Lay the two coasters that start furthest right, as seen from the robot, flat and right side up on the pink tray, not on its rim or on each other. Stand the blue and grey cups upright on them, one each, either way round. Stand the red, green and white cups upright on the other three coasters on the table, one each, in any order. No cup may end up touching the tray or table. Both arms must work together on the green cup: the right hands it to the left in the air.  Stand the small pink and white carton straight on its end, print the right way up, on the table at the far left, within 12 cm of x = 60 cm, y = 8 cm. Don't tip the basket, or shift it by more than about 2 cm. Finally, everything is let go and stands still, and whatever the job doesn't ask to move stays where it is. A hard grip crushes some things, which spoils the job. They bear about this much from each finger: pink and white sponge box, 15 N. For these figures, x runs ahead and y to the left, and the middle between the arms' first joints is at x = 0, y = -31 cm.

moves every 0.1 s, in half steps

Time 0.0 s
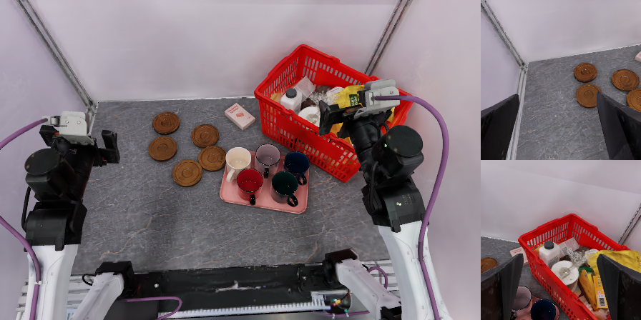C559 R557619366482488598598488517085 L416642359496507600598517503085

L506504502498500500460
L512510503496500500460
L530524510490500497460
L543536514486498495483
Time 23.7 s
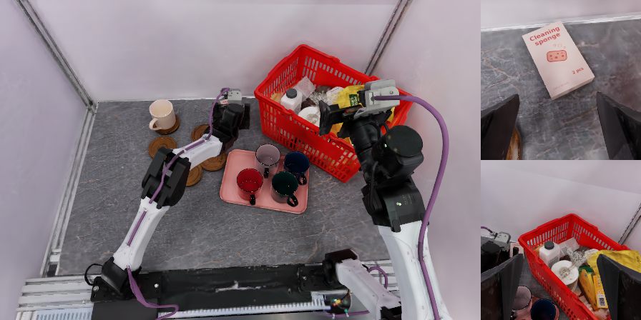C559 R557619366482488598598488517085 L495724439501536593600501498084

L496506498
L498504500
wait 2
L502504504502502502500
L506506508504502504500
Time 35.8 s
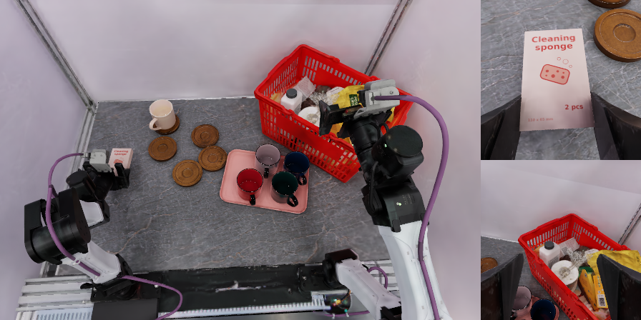C559 R557619366482488598598488517085 L397724379505532595600499495069

L521518487502512500500
L517520487498508500500
L515522487496506498500
L513526485494504498500
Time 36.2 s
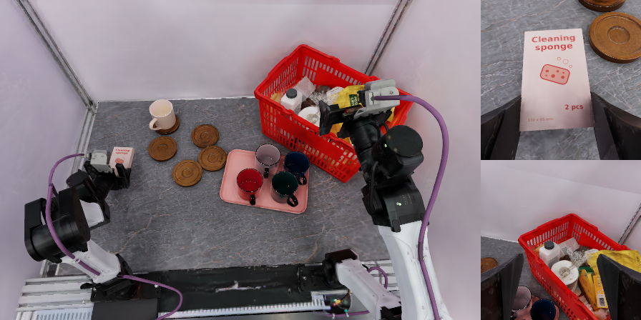C559 R557619366482488598598488517085 L398723379508529595600500492069

L513526485494504498500
L511524485494504498500
L509518488
L504508496
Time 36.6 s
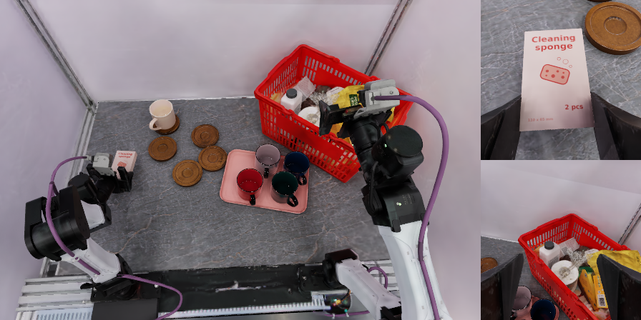C559 R557619366482488598598488517085 L399726377510531594599499490069

hold
hold
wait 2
L500506500
L500514500
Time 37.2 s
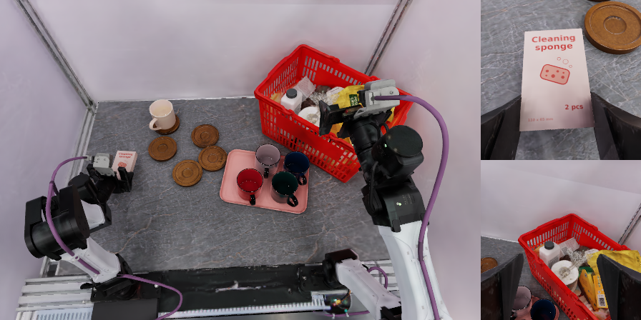C559 R557619366482488598598488517085 L399726377510531594599499490069

L500526500
L500534498
L500530500
L498520502
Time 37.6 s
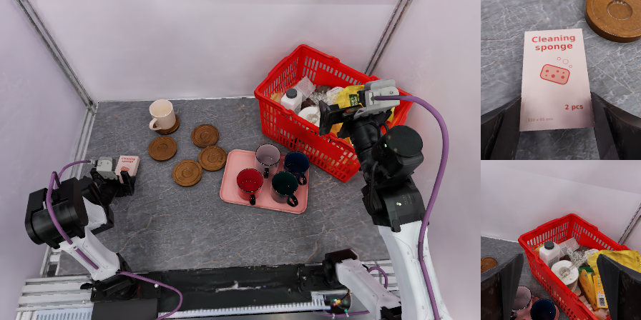C559 R557619366482488598598488517085 L400733376511534594599497490069

L498508506506500504500
L496504506508500504500
L498502506506500502500
L498504504
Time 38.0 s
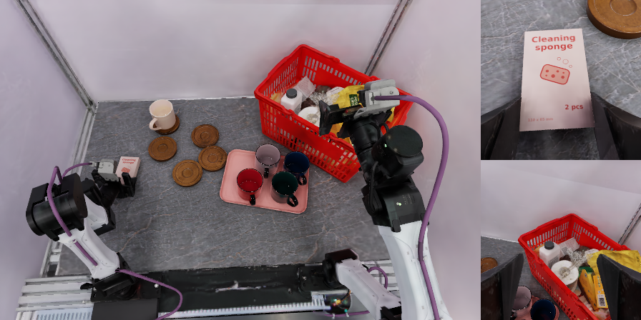C559 R557619366482488598598488517085 L400735377510532594599498490069

L498498504
L498496504
L500496502502498500516
L500496502502498500517
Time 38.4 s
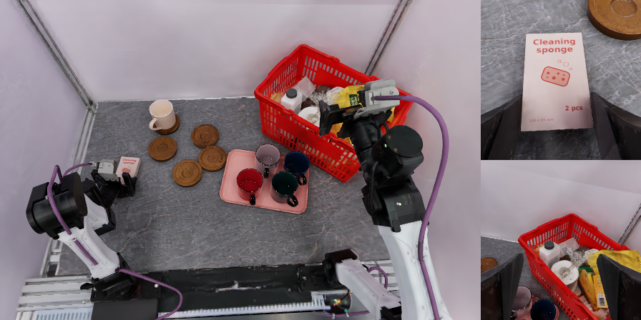C559 R557619366482488598598488517085 L399735377510531595599499490077

L500498500500498500514
hold
hold
hold
hold
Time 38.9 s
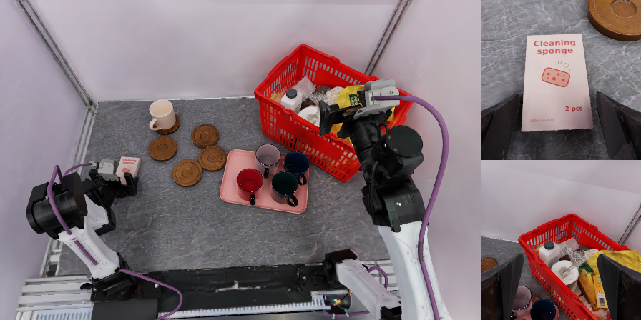C559 R557619366482488598598488517085 L399735377510531595599499490084

L498494496
L498484494
L498476492
L498466492
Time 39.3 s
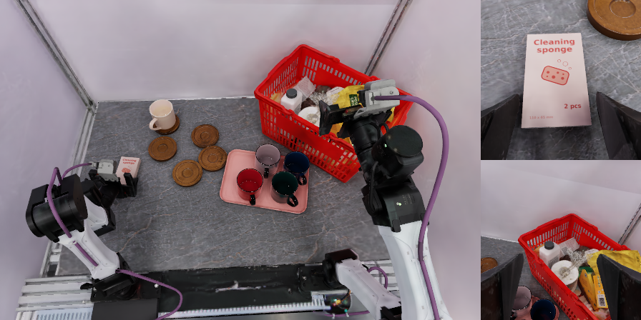C559 R557619366482488598598488517085 L400733376510531595600500490084

L498458508
L497456520
L496446542492500500500
L491430564488500499500
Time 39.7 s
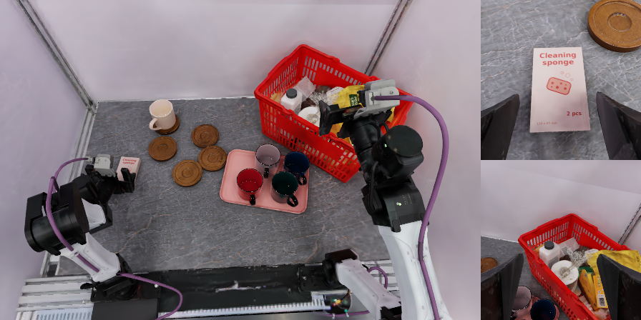C559 R557619366482488598598488517085 L399728377509531595600500491084

L496430568476500501500
L501448554462498500500
L504482528444496499500
L506506506432496500500
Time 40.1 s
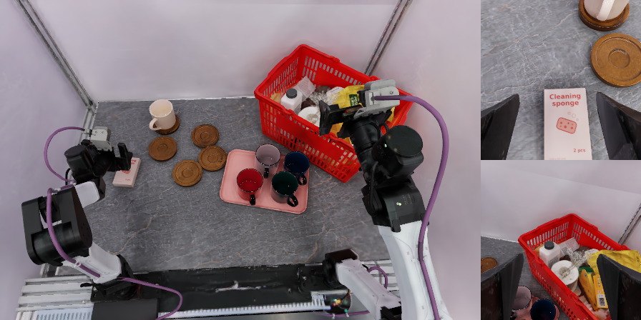C559 R557619366482488598598488517085 L398715391508541591600500491084

L505524486422496502500
L507530476418496504500
L508546464410498505500
L510560454402498505500
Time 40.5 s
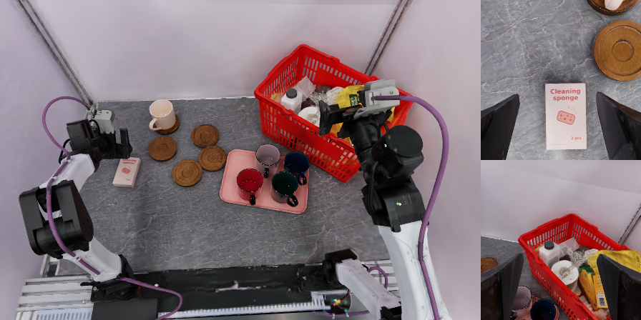C559 R557619366482488598598488517085 L398714394506567574600500492084

L509560444400498505500
L509552438399498507500
L510544432401500507500
L508538430403500507500
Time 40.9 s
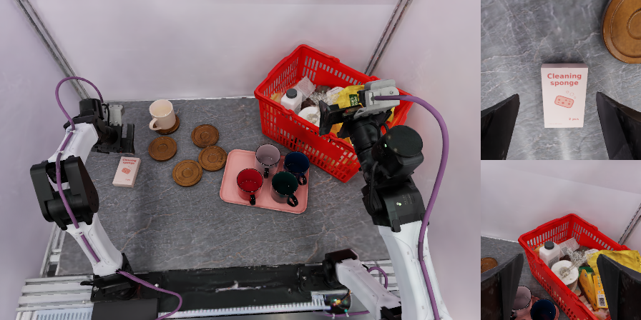C559 R557619366482488598598488517085 L398720394503591541600500493084

L508530430412500505500
L508522428418500504500
L508512432432500502500
L509504438442498503500
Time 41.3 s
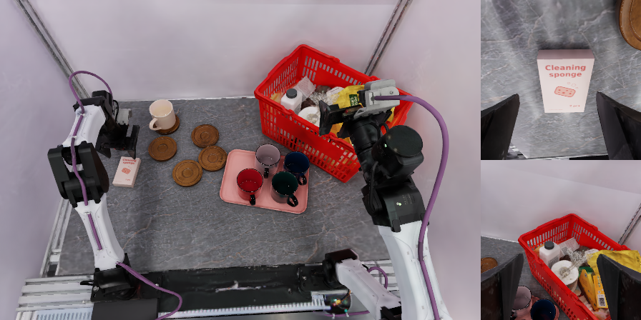C559 R557619366482488598598488517085 L398725391500599511600501493084

L511498445454498502500
L511496453464498502500
L510494458474498501500
L508492466480500501500
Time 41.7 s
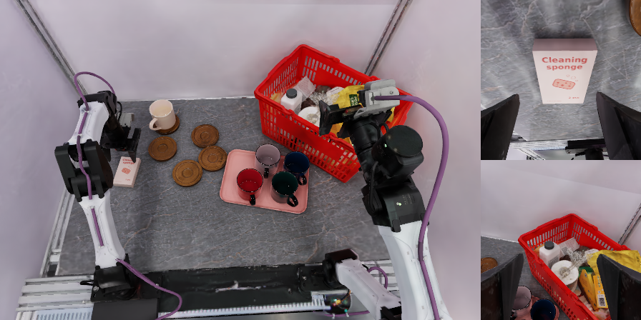C559 R557619366482488598598488517085 L398726388499600500600501493084

L508490472486500499500
L507492478488500499500
L507492482490500499500
L509492482490500499500
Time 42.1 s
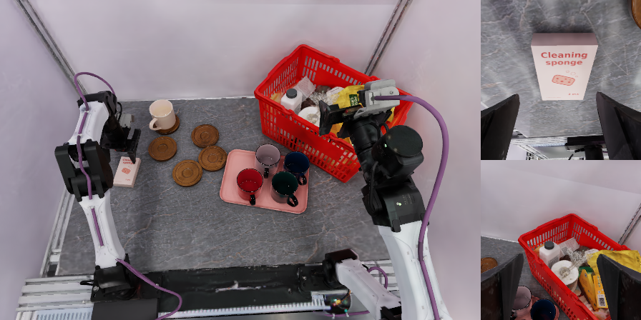C559 R557619366482488598598488517085 L398726387499600498600501493084

L507494484490500499500
L507496486492500500500
L505500490494500500500
L500500492
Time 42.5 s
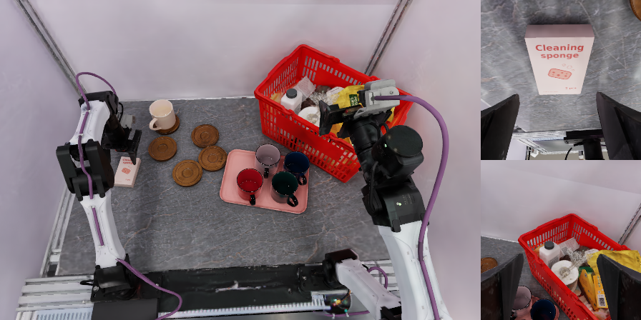C559 R557619366482488598598488517085 L399725385499600494600500493084

L500500498
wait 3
L500510504
L502518504
L504540506
L504560504
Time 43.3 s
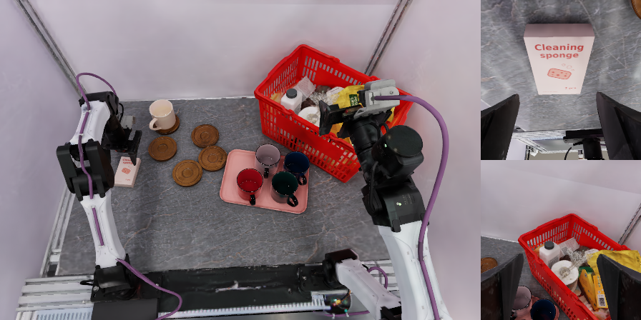C559 R557619366482488598598488517085 L399726385499600493600500493084

L504572500
L502572502
L500554506
L499540510
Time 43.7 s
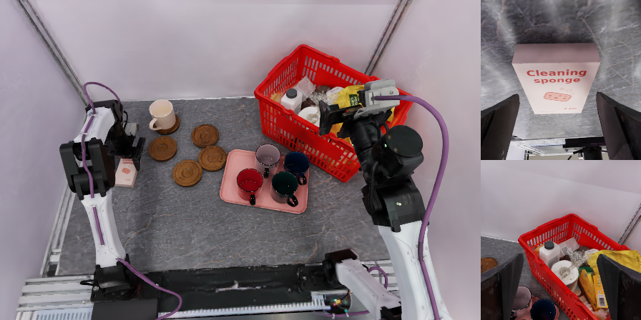C559 R557619366482488598598488517085 L400735384499600491600500493084

L500524508
L500518504
L502516498
L502514496
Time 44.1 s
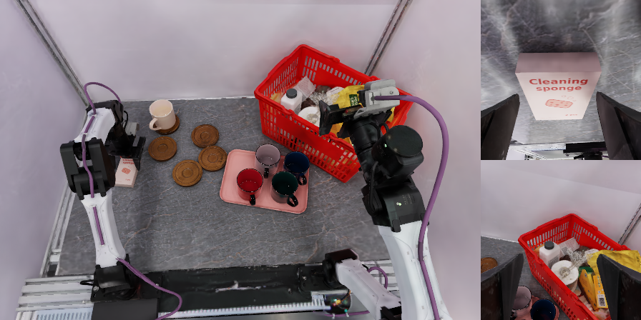C559 R557619366482488598598488517085 L400736385499600493600500493084

L502514496498502500495
L502510498500502500495
L500506500500502500492
L500504498500500500492
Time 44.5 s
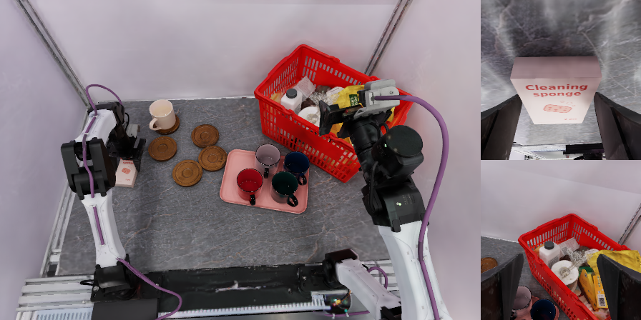C559 R557619366482488598598488517085 L400738385499600493600500493077

L500500500500500500492
L500498500500500500492
L500498500500500500492
L500498500500500500492
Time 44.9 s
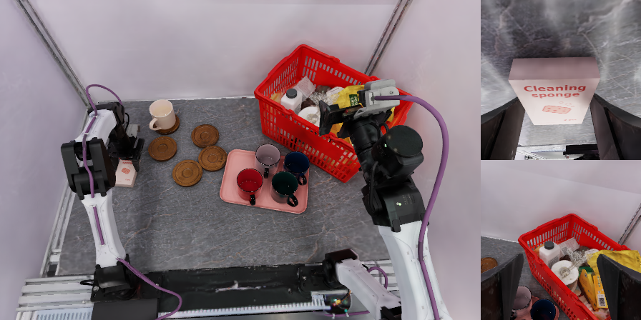C559 R557619366482488598598488517085 L400738385499600493600500493069

L500498500500500500494
L500498500500500500495
L500498500500500500495
L500498500500500500506
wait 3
L500490502
L500482504
L498458506
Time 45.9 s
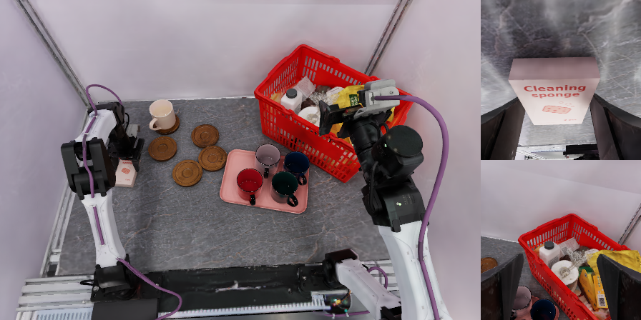C559 R557619366482488598598488517085 L400738385499600493600500493069

L497434510
L497416512510500499500
L498410506516500499500
L498418508530498500500
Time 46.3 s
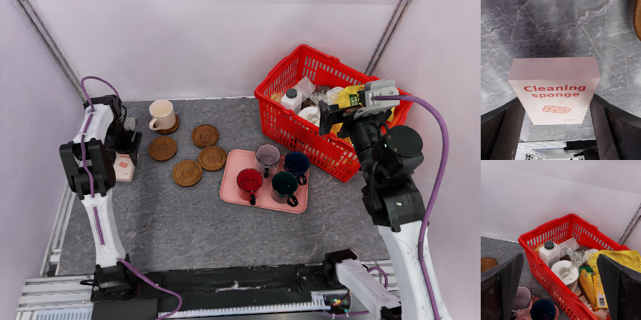C559 R557619366482488598598488517085 L399731387499600496600501493069

L497406522550496499500
L491400550572494500500
L487404583590494499500
L478418611598492499500
